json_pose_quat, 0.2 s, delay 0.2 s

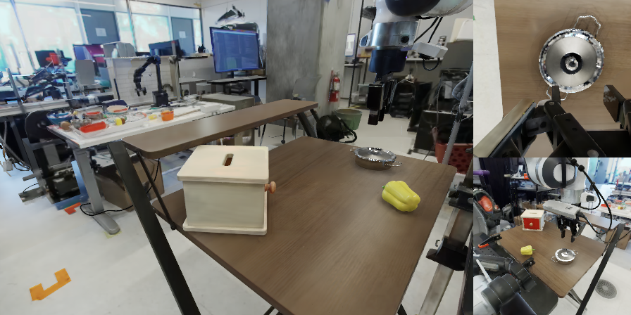R 561 -130 125, 1 1 -100, -9 100 1, 50. Camera 342 559 287, 69 -62 -37, -68 -73 -4
{"arm": {"position": [0.561, -0.130, 0.125], "rotation": [0.006, -0.044, 0.999, 0.007], "gripper": 0.050}}

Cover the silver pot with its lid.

{"arm": {"position": [0.551, -0.129, 0.136], "rotation": [-0.002, -0.043, 0.999, 0.002]}}
